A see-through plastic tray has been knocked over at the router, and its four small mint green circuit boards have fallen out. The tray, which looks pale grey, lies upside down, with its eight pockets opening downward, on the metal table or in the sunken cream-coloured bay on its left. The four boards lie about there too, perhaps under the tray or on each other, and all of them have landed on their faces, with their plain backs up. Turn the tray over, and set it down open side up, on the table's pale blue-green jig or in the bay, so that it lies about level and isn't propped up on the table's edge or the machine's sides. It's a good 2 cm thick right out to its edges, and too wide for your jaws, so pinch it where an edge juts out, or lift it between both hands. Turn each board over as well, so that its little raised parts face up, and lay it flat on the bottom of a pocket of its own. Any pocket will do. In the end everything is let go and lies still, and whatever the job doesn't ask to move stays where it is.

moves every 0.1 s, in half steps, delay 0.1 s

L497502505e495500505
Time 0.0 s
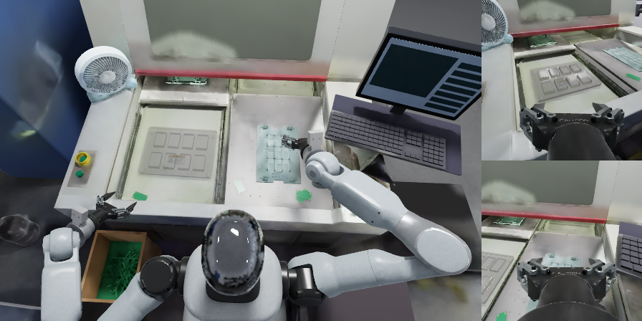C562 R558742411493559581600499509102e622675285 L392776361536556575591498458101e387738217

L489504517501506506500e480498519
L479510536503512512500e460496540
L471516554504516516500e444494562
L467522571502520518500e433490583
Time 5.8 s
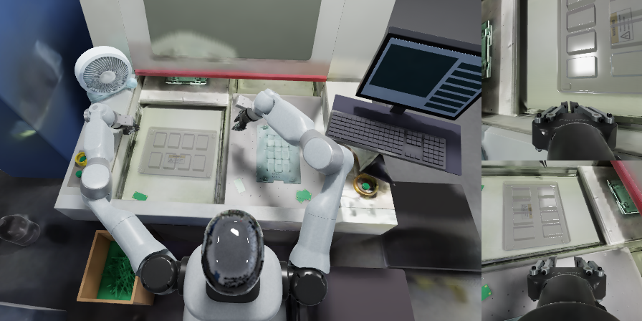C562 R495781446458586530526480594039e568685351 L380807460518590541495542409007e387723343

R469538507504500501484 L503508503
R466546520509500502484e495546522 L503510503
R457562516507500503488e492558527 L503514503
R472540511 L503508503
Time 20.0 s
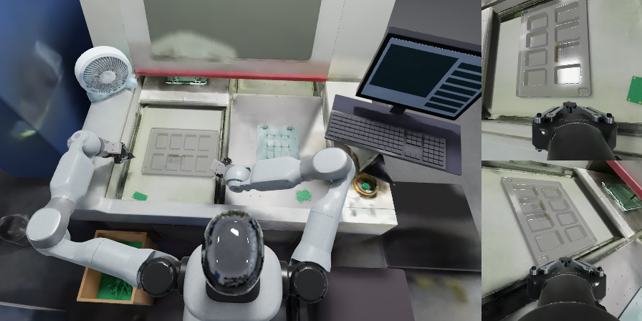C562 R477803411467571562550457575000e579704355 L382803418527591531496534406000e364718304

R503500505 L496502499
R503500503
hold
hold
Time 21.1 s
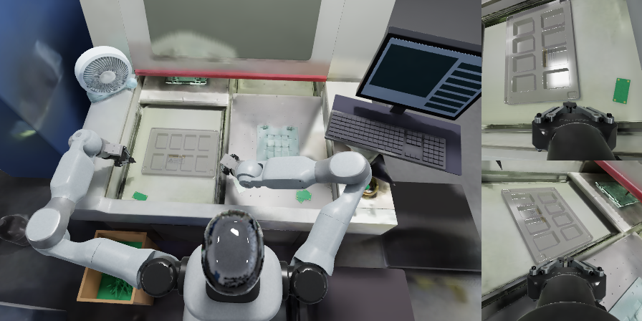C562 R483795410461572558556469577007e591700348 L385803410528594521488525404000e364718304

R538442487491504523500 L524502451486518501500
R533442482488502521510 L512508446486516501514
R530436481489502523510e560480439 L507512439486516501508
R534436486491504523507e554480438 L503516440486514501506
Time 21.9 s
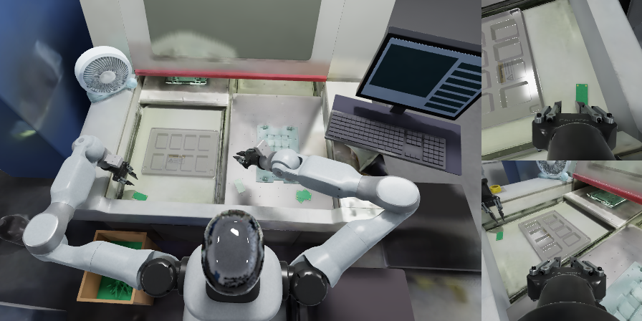C562 R499773403442565548564501577020e616695324 L386809386527596497469505405033e363719300

R515468493496502509506 L499516480496504499518
R512468489496500511506e514488470 L501520485498504498517
R513466495496500511500e514488470 L499520488498502500512
R513478493495502507500 L498518490
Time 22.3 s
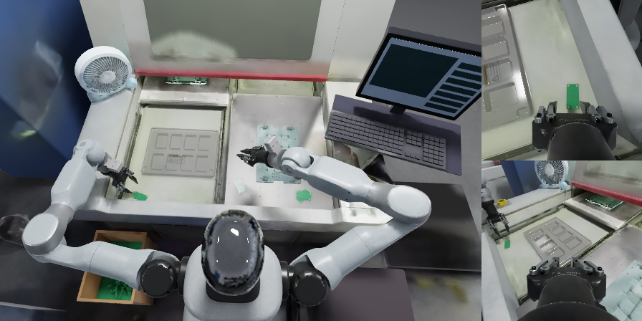C562 R502766401436562546565510576026e621695317 L385814381526596493467502406053e363718300

R509480496497502507500 L500514492498502500500
R507482496497500505500 L500512492
R505486495497500505500 L501508494
R504486499 L501508496
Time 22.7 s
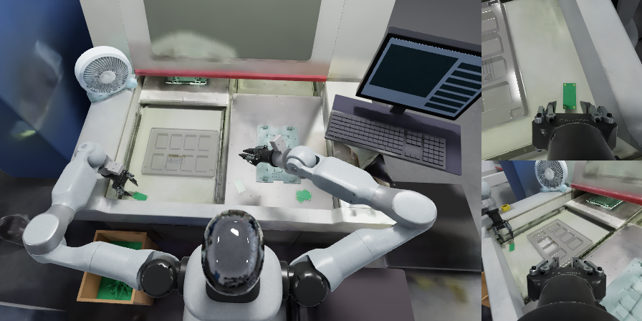C562 R505763401435561545565514575026e623695314 L384816380526596491467500406053e363718300

R504486499499500504500e500486490 L501508496e503486505
R502486498e498484490 L503506495498502498500e504484507
R506488501498500502500 L503504495
R502490500
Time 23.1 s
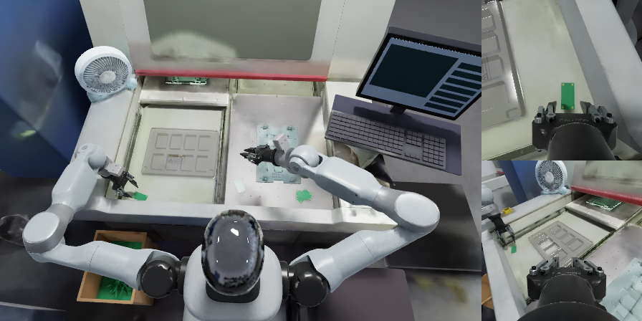C562 R505762400434560545565516575026e623694312 L384818379526596490467500406053e363717300

R502494502
hold
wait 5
L504524499
L506546501
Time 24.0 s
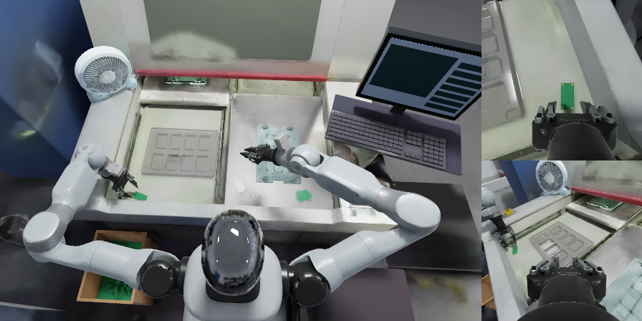C562 R506761400433560544565517575026e623694311 L385819379526596491466500406053e363717301

L503542495
L498524498
L498514500
L498512498
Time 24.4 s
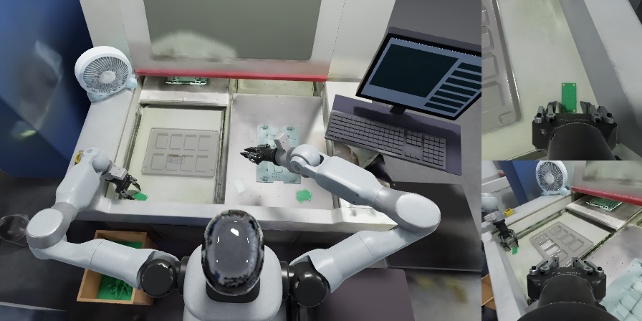C562 R506761400433560544565517575026e623694311 L386825379527596491466500406053e363717303

L498508500500502502460
L498504500500502502460
L498502498498502500460
L497500497498500500467e503490505
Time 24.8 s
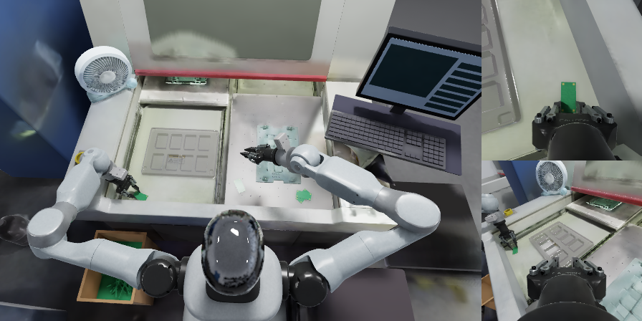C562 R506761400433560544565517575026e623694311 L385826379526596491466500406033e364717303

L498490498498500502467
L498482498500500502467
L502454502
L500434500
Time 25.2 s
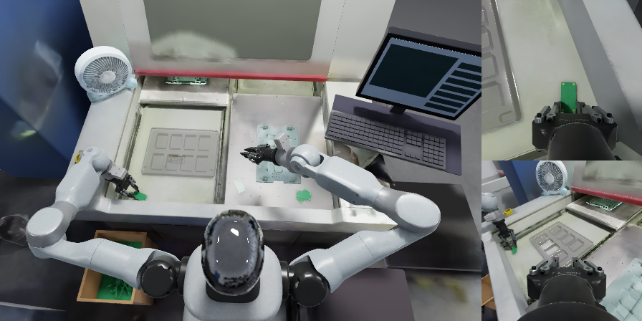C562 R506761400433560544565517575026e623694311 L385823378526596490466499406033e364716303

L503452505
L505486503
L501500496
hold
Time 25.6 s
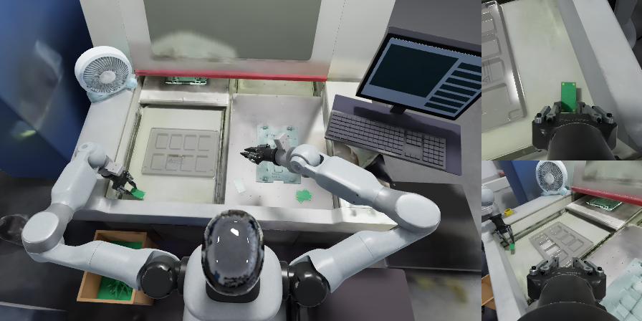C562 R506761400433560544565517575026e623694311 L385816379526596491466500406033e363716300

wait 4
R498500500497502507500 L527486508503500497490
R498500500495502513500 L551472517507500494490
R498502500491502516500 L567464522509502494490
R500504502494502510500 L542476515505502497490
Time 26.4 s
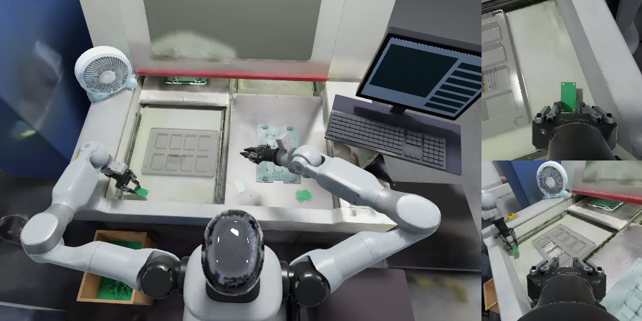C562 R505760400429556543564524573026e624696311 L393812381528596493466503406033e363715299

R500502502495502507500 L542476515505502497490
R498500500494502512500 L552470519507500496490
R498502500491502514500 L567462526511500493490
R500504500494502510500 L545476516507502496490
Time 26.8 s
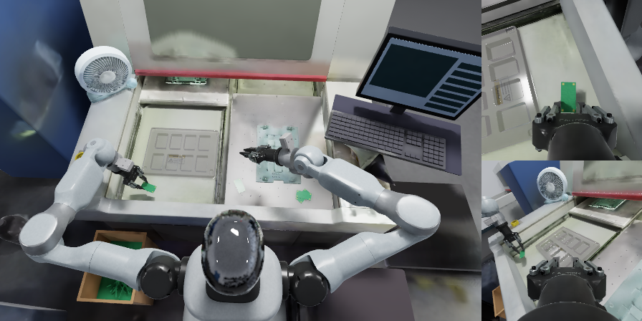C562 R505760400426553542563531572026e625697311 L401807384530595497466508406033e363714299

R500502502496502509500 L542476513505502497490e503480505
R498500500492502512500 L553470518507500496490e506478507
R498502502491502514500 L564464520509502496490
R500502502496502509500 L542480511505502497490
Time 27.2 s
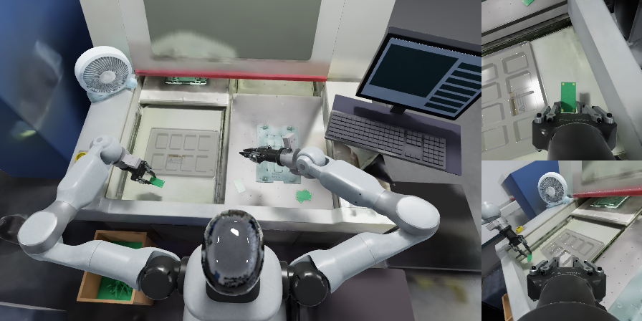C562 R504760400422549540561539569026e626700310 L411801387533594501466513407033e364712300

R500502502496502509500 L542476515505500497490
R498500500493502514500 L554470520507500496490
R498502500491504514500 L567460524511502495490
R500502502495502507500e500500502 L542476513507502496490
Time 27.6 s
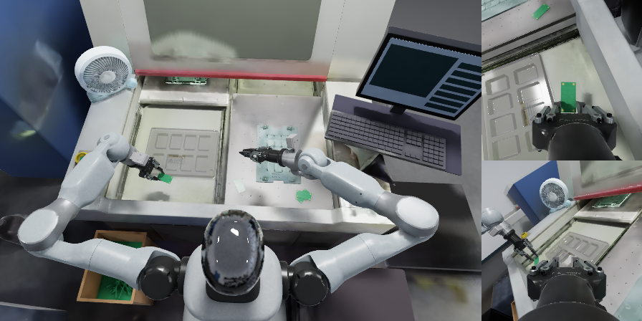C562 R504760400419543539558549566026e627702310 L422795391535593507467519408033e364710302

R498502500496500509500 L542476513505502497490
R498500502492502512500 L553470518507500494490
R498504500491504514500 L565462524509502494490
R500504500496502509500 L540476513505500497490
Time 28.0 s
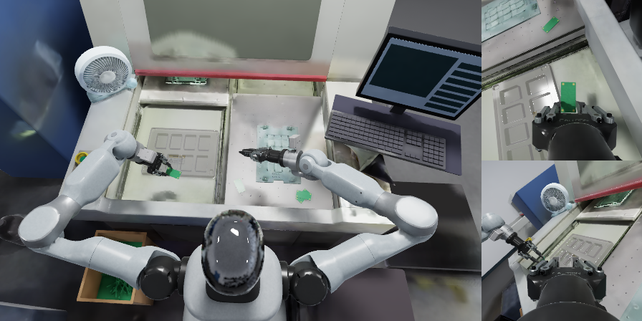C562 R504760400416539539555555563026e627703311 L431790393538592510467523409033e365708304

R500504500496500509500 L540476515508500498490
R498502502492502512500 L553470518509500496490
R498502502491504514500 L566462520509502494490
R500502500496502509500 L542476513505502497490e510480516
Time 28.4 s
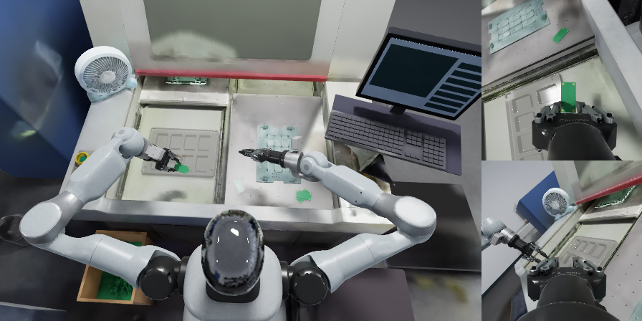C562 R503760400414533538550562560026e627705311 L440785396540590514468528410033e367705307

R500502500496502509500 L540476515506502499490e512480516
R498500502492502512500 L552470519507500496490
R498502500491502514500 L566462520509502494490
R498500502496502509500 L542480511505502497490
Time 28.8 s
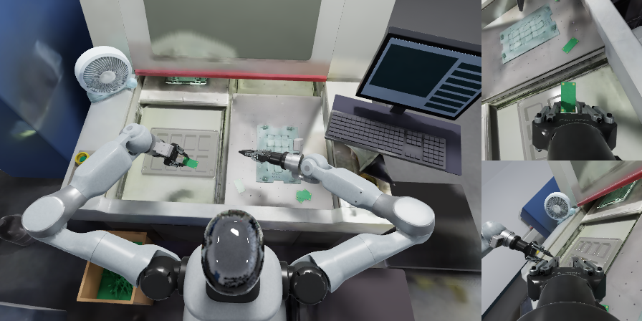C562 R503760400412528538546569556026e627707311 L450779400543589518468534411033e369702310

R498500500496502509500 L540480511505500497490
R498498502494502512500 L553472517507500496490
R498502502493502514500 L566464520509502496490
R498500502496500509500 L542478513505502497490
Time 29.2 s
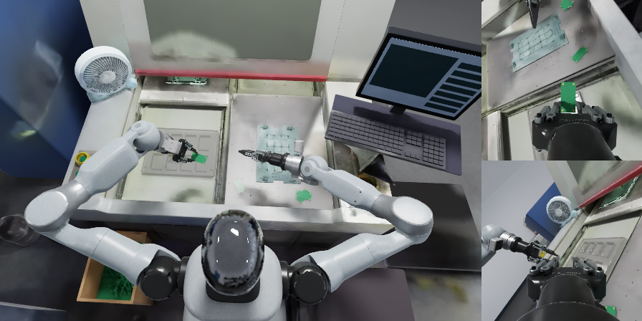C562 R503760400410522538541574553026e628709312 L460773403545586522469538413033e371699314

R498500500494500510500 L540480513505500497490
R496498501492502512500 L553472518507500494490
R496502501493502514500 L566464520509502494490
R498502498496502509500 L540480511
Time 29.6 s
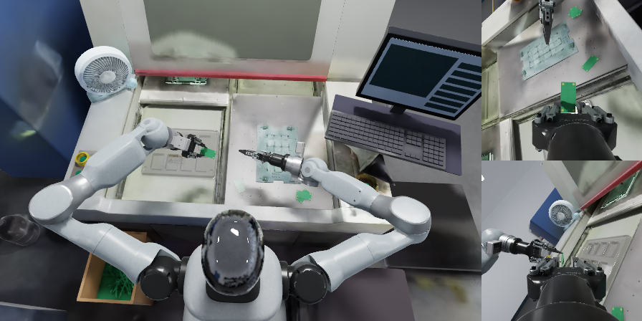C562 R503759401409515538534581548026e628711313 L472767407548583527470544415033e375695318

R498502500496502509500 L540478511505500497490
R496498499492502512500 L553472518507500496490
R496502499491502514500 L566464520509502496490
R496500501496500509500 L540478513
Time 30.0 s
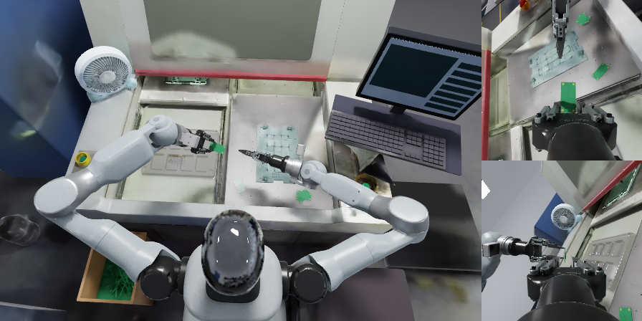C562 R502759401408511539529585545026e627712314 L480762409550582530471548417033e378693322

R476506510 L514492507
R459502518 L501500506
R454504515
R466504514
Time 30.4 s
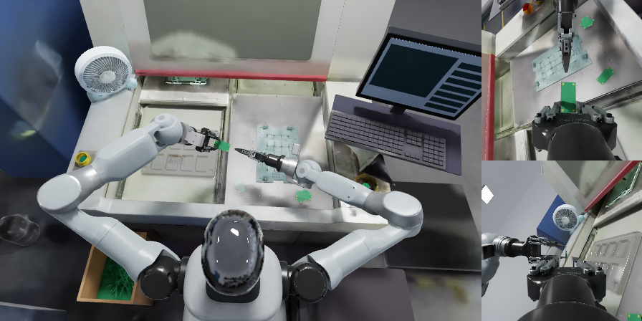C562 R497760403408509538526586544026e625713318 L483761410550581530471549418033e380692324

R472506511
R478504509
R481504508
R483502508
